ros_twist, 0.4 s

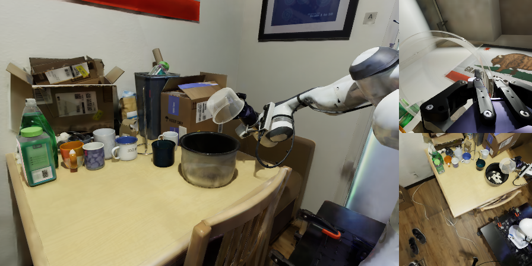R 589 -224 324, 31 69 65, 23 -72 65, 8. Camera 112 493 456, 62 -72 -33, -74 -67 6

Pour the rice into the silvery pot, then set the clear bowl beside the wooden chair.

twist: {linear: {x: 0.019, y: 0.117, z: 0.014}, angular: {x: -0.51, y: -0.15, z: 0.16}}
gripper: {position: 0.000}
